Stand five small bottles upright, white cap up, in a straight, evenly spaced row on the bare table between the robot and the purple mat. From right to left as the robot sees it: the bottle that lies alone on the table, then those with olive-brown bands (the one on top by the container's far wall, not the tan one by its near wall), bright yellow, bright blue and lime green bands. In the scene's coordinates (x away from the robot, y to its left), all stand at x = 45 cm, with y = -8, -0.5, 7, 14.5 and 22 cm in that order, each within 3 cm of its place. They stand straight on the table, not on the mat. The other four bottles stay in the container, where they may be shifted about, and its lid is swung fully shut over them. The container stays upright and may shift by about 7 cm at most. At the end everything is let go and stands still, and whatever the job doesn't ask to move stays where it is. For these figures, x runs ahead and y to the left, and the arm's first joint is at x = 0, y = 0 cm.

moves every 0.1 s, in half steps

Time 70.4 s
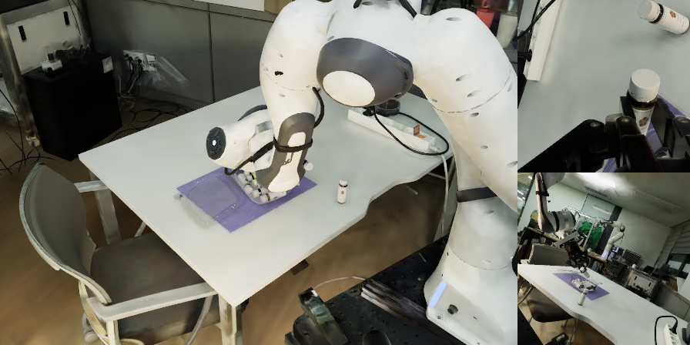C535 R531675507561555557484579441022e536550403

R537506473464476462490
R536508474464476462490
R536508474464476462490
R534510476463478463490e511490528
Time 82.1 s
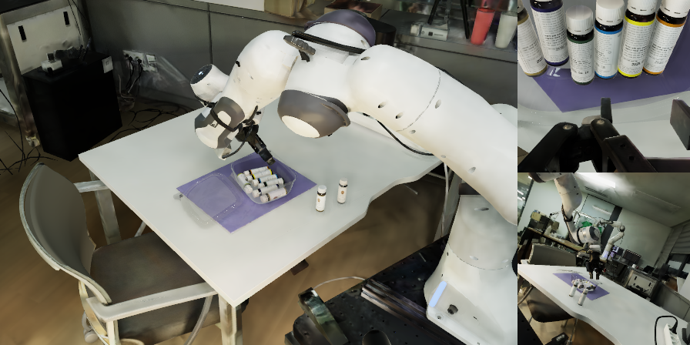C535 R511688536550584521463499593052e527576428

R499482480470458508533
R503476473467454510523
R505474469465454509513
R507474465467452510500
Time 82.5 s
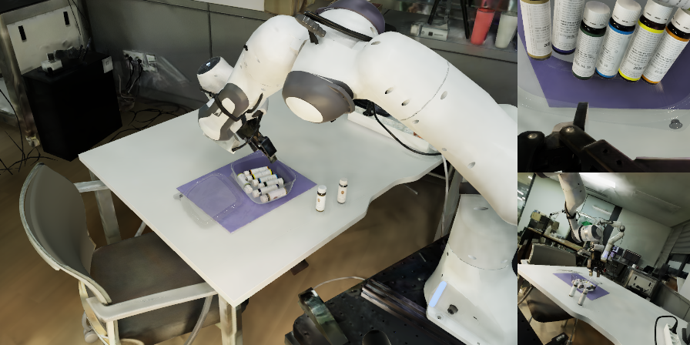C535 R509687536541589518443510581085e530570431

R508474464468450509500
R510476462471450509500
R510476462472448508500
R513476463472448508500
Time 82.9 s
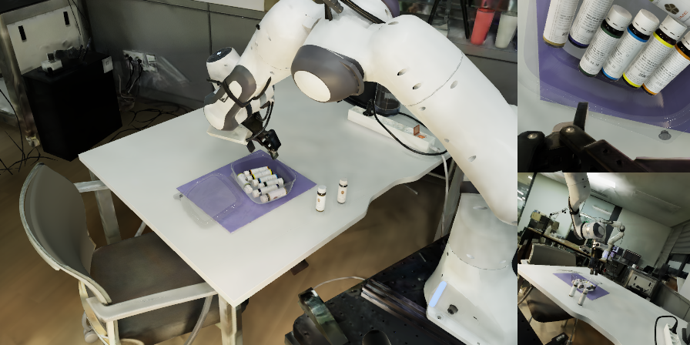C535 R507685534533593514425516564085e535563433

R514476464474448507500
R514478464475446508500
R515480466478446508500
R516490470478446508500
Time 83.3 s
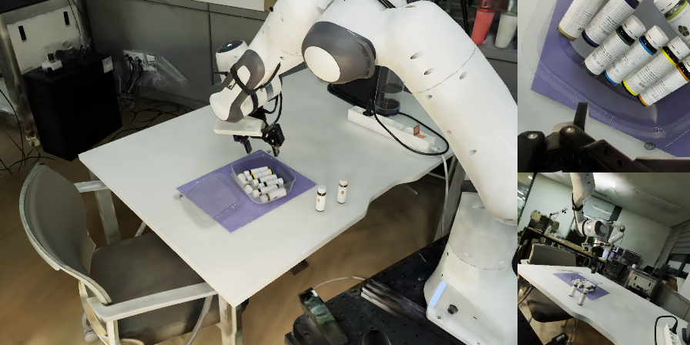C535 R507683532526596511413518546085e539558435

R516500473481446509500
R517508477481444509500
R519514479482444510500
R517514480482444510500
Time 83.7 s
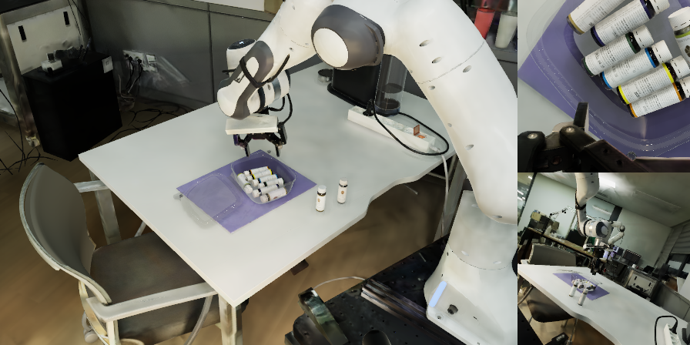C535 R506685531517598508403515517085e544555439

R517514480484446512500
R514514480485446513500
R513514478486446515500
R512516477486446515500
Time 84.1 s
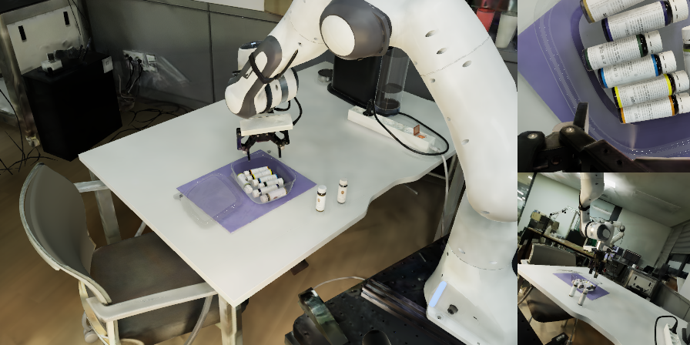C535 R507687532510599505401510494085e548554443

R510516475488446513500
R510516475491456511500
R510516475492466509500e527488516
R510518475495474507500
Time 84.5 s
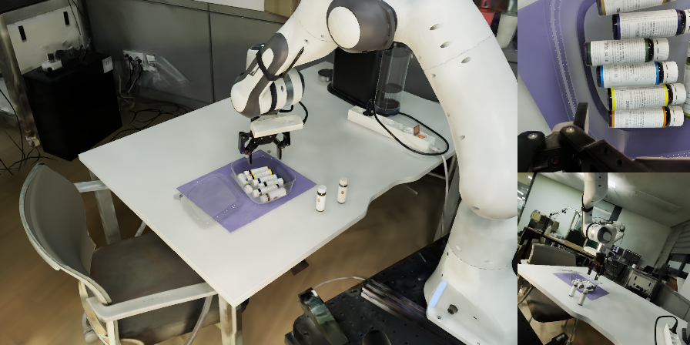C535 R506690532502600502404503472085e552554448

R510518475495480504500
R513512475497486503500
R513508478497490500500
R513506478497492500500
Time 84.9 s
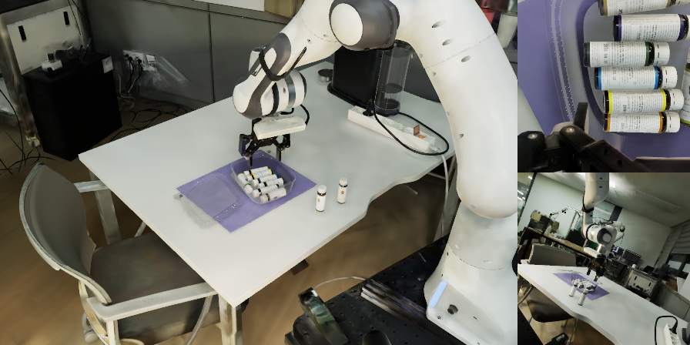C535 R506691531500600501406501467085e553554449

R514506480497492500500
R514506480497494500500
R514504480
R513502481
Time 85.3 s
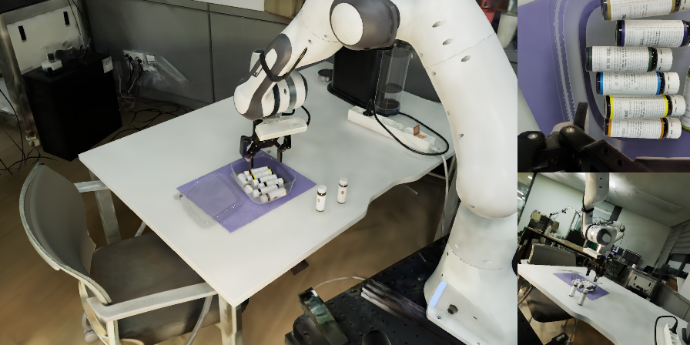C535 R507692530500600500406500465085e554554449

R508498485
R503496492
R502496496
hold
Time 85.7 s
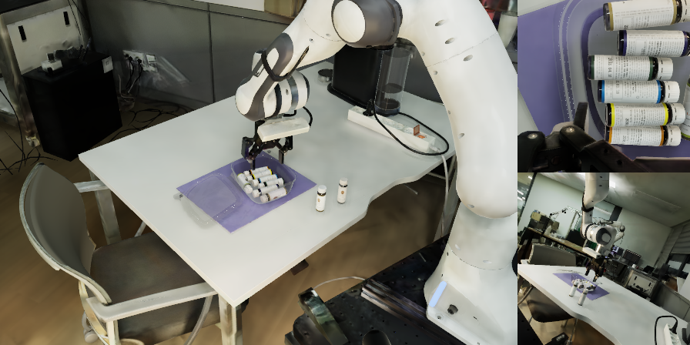C535 R508692529500600500407500464085e554553449

hold
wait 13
R497508503
R496514501
R494518502
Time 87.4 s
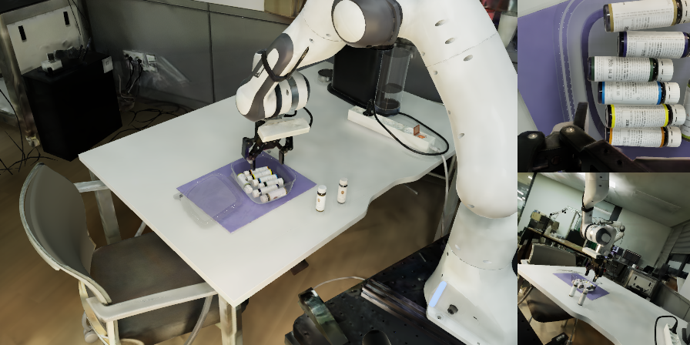C535 R508692528500600500407500464085e554553449

R493520504
R493522504
R491520505
R490520506
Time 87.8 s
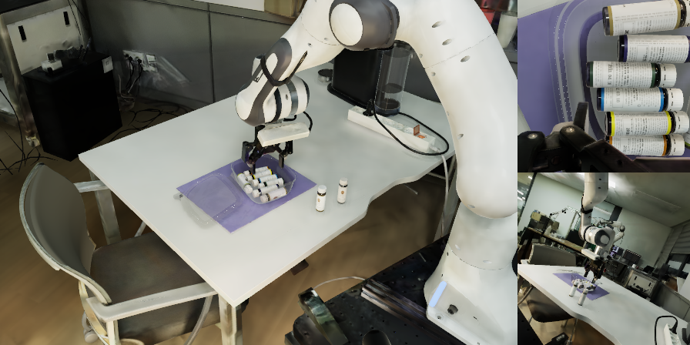C535 R508695528500600500407500464085e553554449

R488520508
R488518508502500499500
R491520508
R500500500
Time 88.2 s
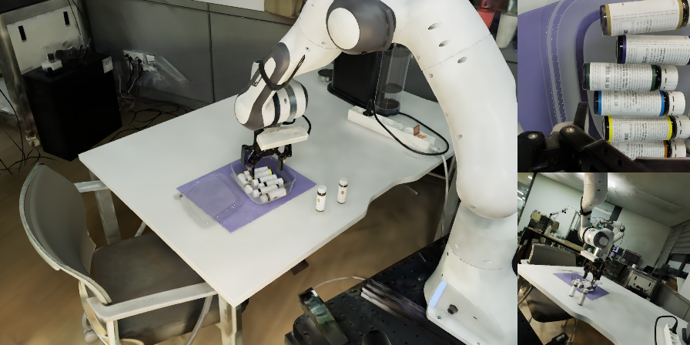C535 R507698528501600500407501464085e552556450

R500500500
R500496500
R500496500
R500502503
R497506505
R497508505
R495512507
R492516509
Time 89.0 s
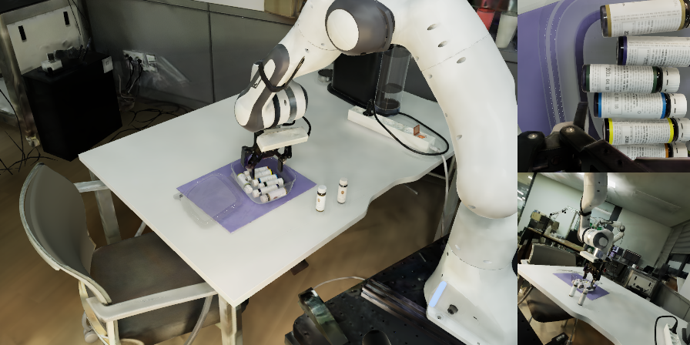C535 R507699528501600500407501464085e552557450

R492514509
R492516509
R492516509
R491516508
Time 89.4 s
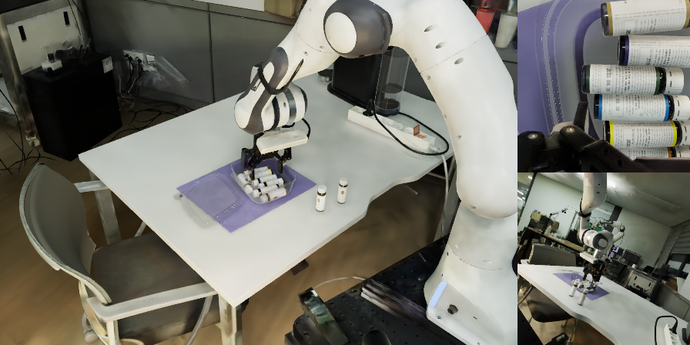C535 R507701528501600500407501464085e551558451

R492518507
R492518507
R494518508
R494514508
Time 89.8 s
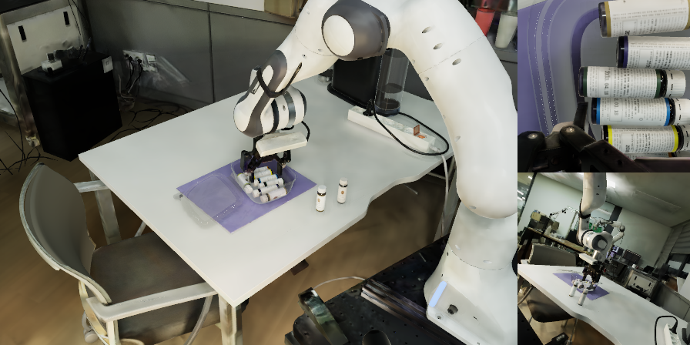C535 R507702528501600501407501464085e551559451

R494510508
R495506507
R497504508
R495504507
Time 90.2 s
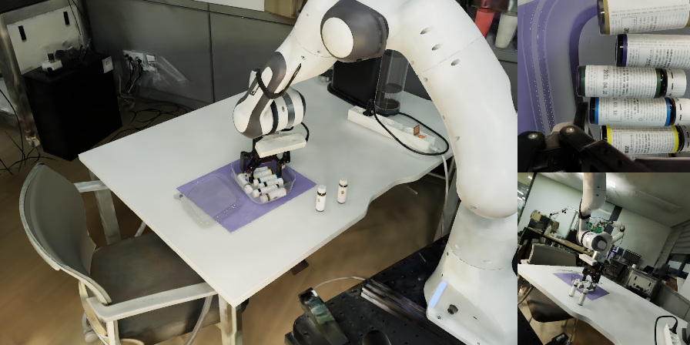C535 R506703528501600501407501464085e550560452

R497502505
hold
hold
hold
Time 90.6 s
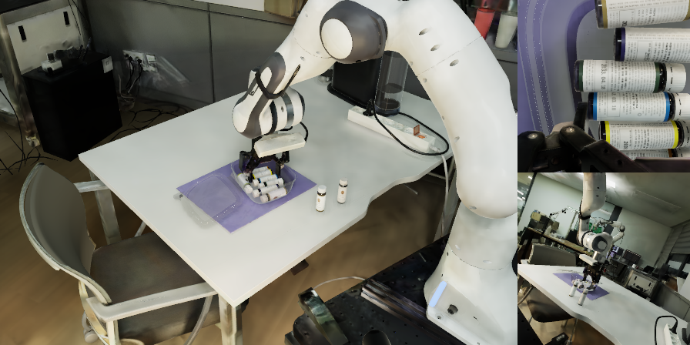C535 R506704529501600501407501464085e550560452

R503502497
R503502497
R503502497
R503502497
R503502497
R503502497
R503502497
R503502497
R503502497
R503502497
R503500497
R503500497
R503500497
R503500497
R503500497498500501475
R503500497498500501475
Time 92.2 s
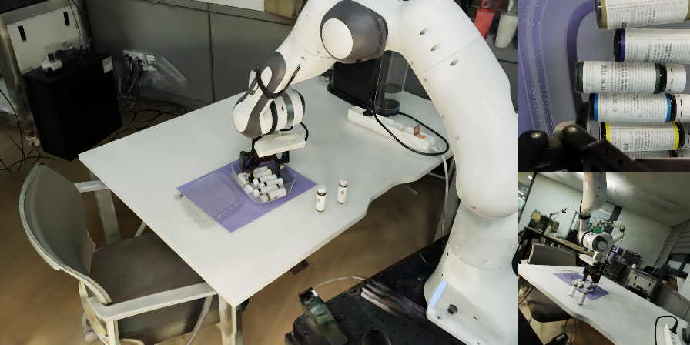C535 R506704529501600501407501464083e550561452

R502500499498500501477
R502500499500500500482
R502500499500500500482
R502500499500500500482
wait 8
R502488499
R502474499
R502446499
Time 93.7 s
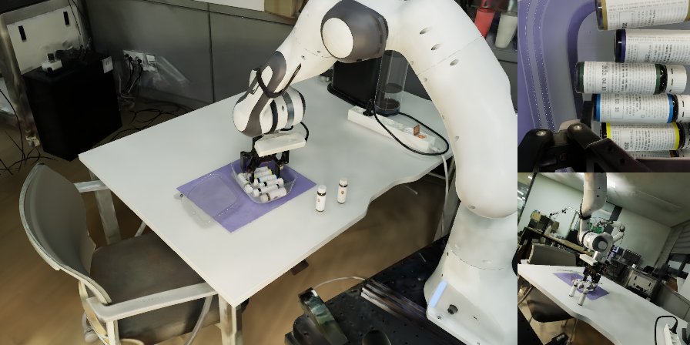C535 R506703529501600500406500465077e551560452

R502418499
R511378504
R519346507503496500490
R546360513503492500490
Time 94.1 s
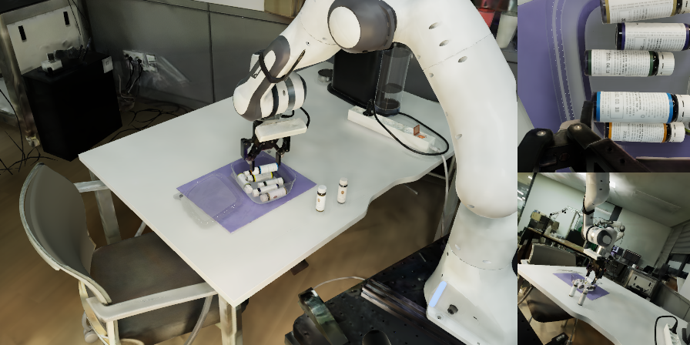C535 R507692531500600499406500465077e554555450

R570390513503490500490
R590424515503488500490
R575454507504488499490
R574472510504488499490
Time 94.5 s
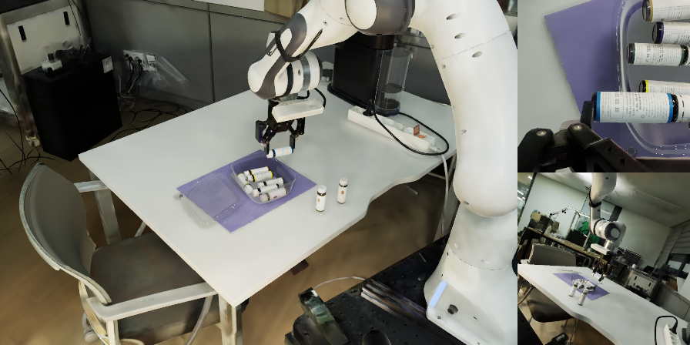C535 R518682535500600498407499463077e560548449

R574478512504486499490
R581482520504486499490
R564478519506488500490
R567484522507488502490
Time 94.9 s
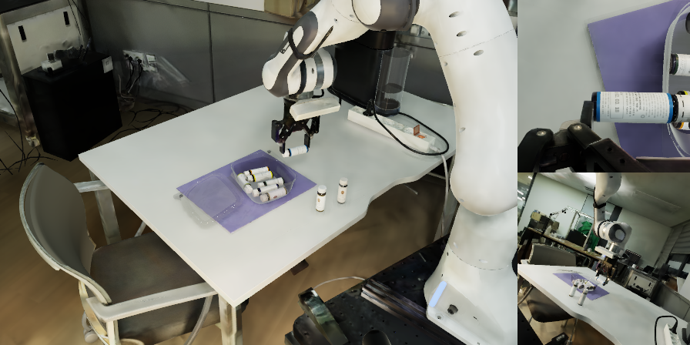C535 R529683537501600497409500460077e564547451

R568492523507488502490
R575500528508486501490
R558496524510488502490
R555512527510488502490
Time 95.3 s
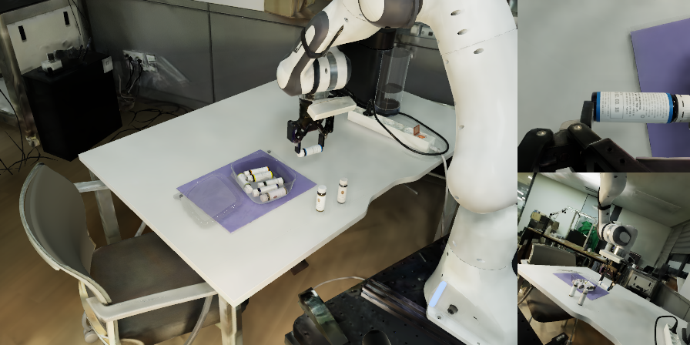C535 R541685540501600496410499456077e567547453

R550526528510488502490
R553540531510486502490
R538534525508490503490
R525538523508490503490
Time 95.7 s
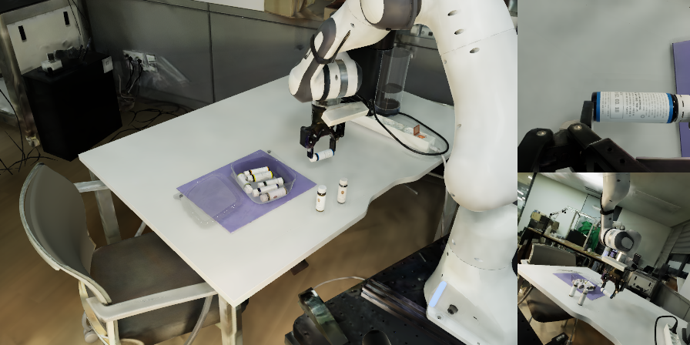C535 R549691542502600497412500453077e569549456

R510538521508490503490
R500536521508490503490
R494530524508492503490
R490524525510494505490
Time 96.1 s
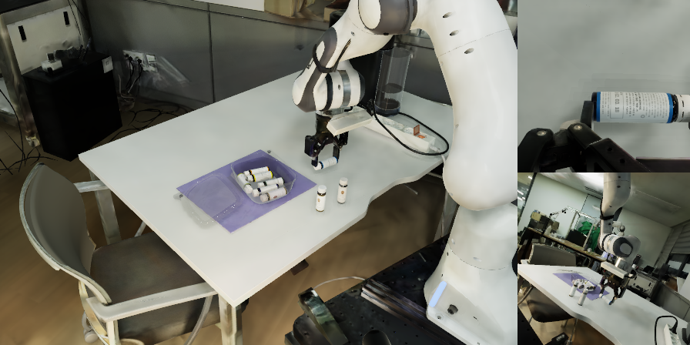C535 R553699542502600496413500450077e570553460

R488518526510496505490
R485514526510496505490
R484512524510496505490
R484506524510496505490
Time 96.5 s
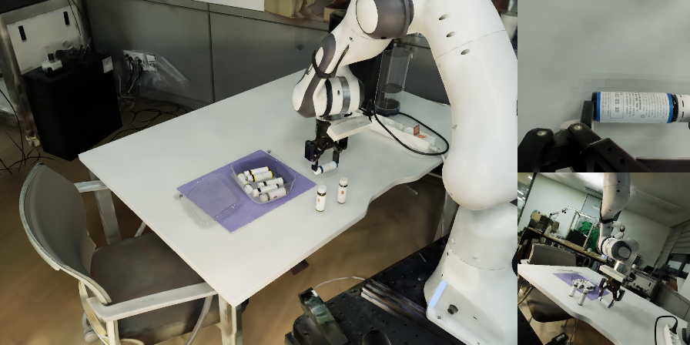C535 R553702542502600496414500449077e569555462

R484506524510496505490
R486506523508498503490
R486506523508498503490
R486502523510498505490e505506506
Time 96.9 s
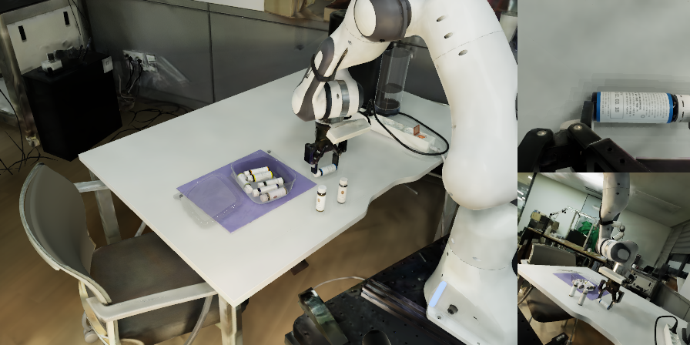C535 R553705542502600496414500449077e569557463

R486496523510498505490e507502505
R486496523510498505490
R486496523508496503490
R486498523510496502490
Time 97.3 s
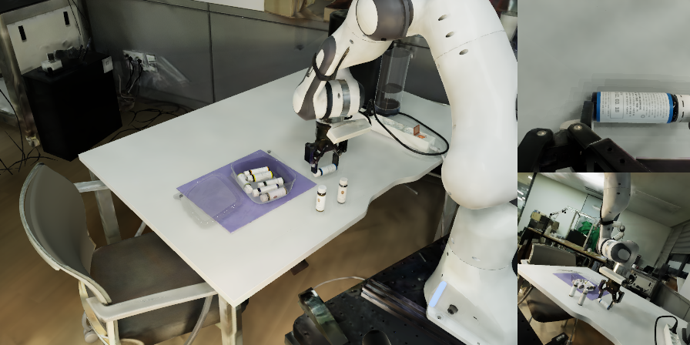C535 R553704542501600496413499450077e570557463

R486498523510496502490
R486498523510496502490
R486498523510496502490
R494498511504498502514
R502496499500500500511
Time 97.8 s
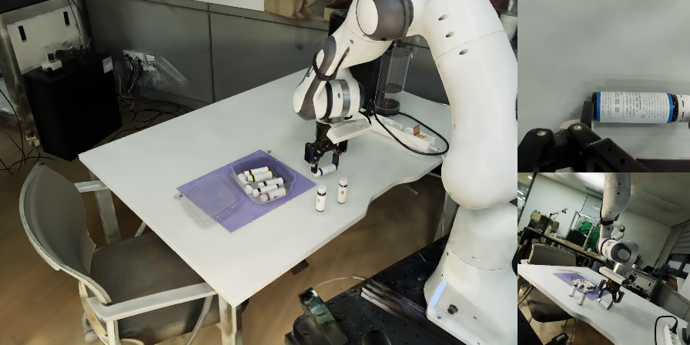C535 R553705542501600496413499450080e570557463

R502496499500500500511
R500496500
R495470504
R492444507
